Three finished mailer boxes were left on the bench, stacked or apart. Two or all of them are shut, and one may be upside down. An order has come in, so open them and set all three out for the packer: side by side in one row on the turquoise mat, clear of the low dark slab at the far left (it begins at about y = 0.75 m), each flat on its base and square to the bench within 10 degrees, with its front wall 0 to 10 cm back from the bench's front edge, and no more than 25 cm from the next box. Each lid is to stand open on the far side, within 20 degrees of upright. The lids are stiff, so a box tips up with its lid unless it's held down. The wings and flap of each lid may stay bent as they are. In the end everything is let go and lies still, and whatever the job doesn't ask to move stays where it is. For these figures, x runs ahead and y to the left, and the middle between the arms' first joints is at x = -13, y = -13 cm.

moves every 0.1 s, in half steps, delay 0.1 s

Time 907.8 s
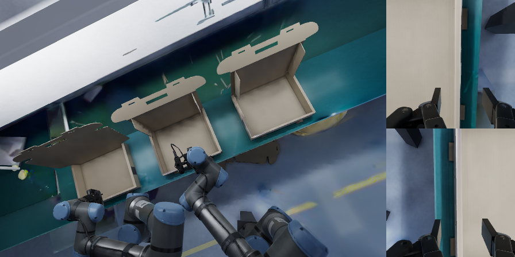C574 R448799270478598499463493593050 L318799218497600507537507407051

R568454523
R583418533
R571402528
R558384524
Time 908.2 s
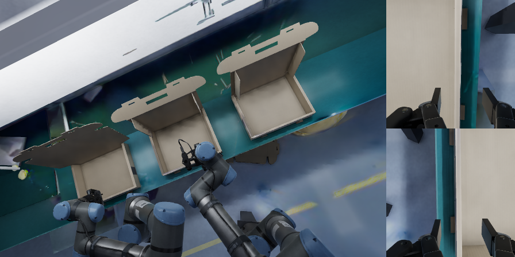C574 R459790274479598498463494593050 L318799218497600507537507407051

R552382520
R540390516
R537400514
R521440508
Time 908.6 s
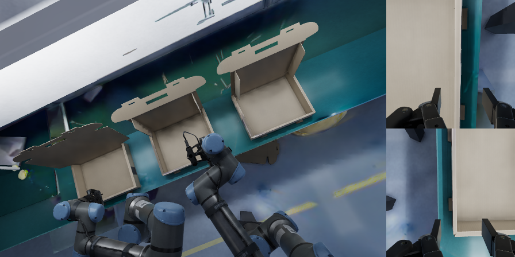C574 R467770278479598498463494593050 L318799218497600507537507407051

R510472503
hold
hold
hold
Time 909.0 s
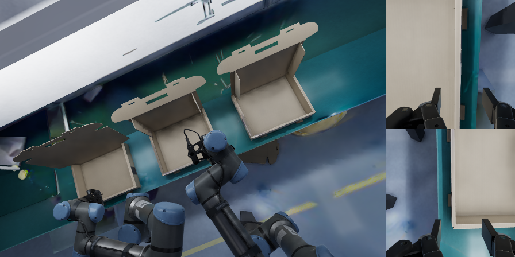C574 R469765279478598498463493593050 L318799218497600507537507407051

hold
hold
hold
hold
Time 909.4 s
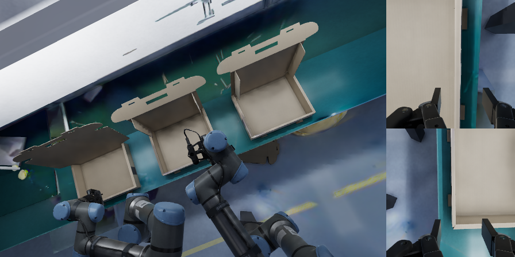C574 R469764279478598498463493593050 L318799218497600507537507407051

hold
hold
hold
hold
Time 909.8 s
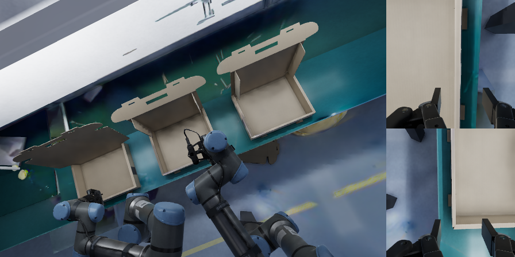C574 R469764279478598498463493593050 L318799218497600507537507407051

hold
hold
hold
hold
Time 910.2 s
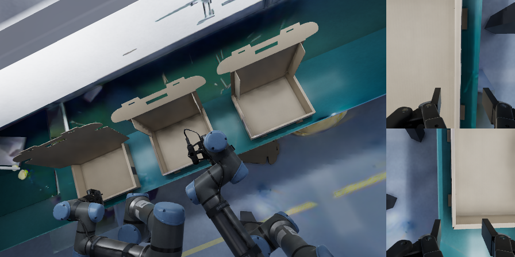C574 R469764279478598498463493593050 L318799218497600507537507407051

done
